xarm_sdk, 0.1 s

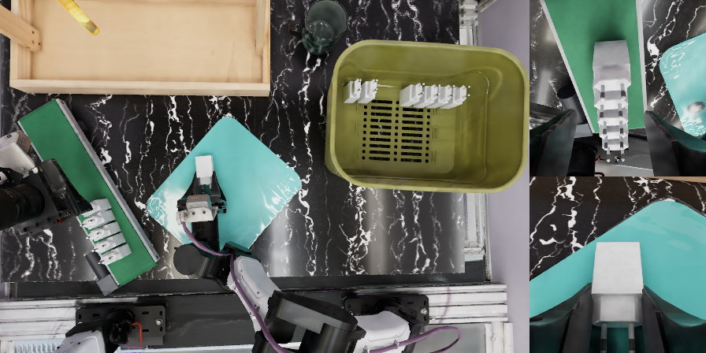R 327 112 22, 99 6 -11, 7 -100 5, 36. L 267 341 156, 12 1 -99, 38 -93 4, 56. Camera 313 0 741, 1 -4 -100, -2 -100 4
right.set_servo_cartesian([327.1, 111.5, 22.2, 155.7, -83.0, 28.1])
right.set_gripper_position(352)
left.set_servo_cartesian([266.5, 340.6, 156.2, 177.8, -6.5, 22.4])
left.set_gripper_position(551)

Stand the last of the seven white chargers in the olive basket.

right.set_servo_cartesian([348.7, 93.0, 96.5, 187.4, -81.0, -5.4])
right.set_gripper_position(241)
